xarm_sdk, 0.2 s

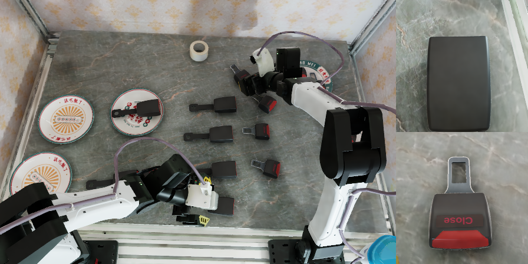R 534 -197 63, 61 36 -71, 50 -86 0, 75. L 132 -36 53, -9 -75 -66, -99 13 0, 81. Camera 3 8 839, 40 -2 -92, -1 -100 2
right.set_servo_cartesian([534.4, -196.9, 62.9, -179.7, -44.9, 30.1])
right.set_gripper_position(680)
left.set_servo_cartesian([131.7, -35.9, 53.3, -179.7, -49.0, -97.4])
left.set_gripper_position(733)

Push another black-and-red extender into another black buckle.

right.set_servo_cartesian([555.3, -191.3, 56.9, -181.5, -47.0, 31.9])
right.set_gripper_position(672)
left.set_servo_cartesian([139.0, -51.8, 52.8, -176.5, -51.6, -98.7])
left.set_gripper_position(734)
